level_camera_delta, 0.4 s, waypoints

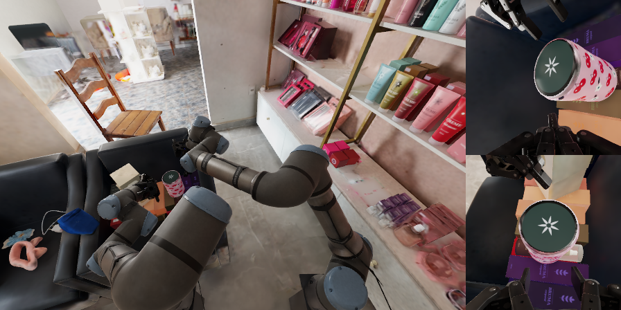R -284 752 617, -43 88 -20, -42 0 91, 56. L -419 750 548, 7 61 79, 29 74 -60, 0. Camera 945, -2 72 70, 100 3 0

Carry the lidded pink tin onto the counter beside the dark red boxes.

R481547489500500500499 L515546505500500500500
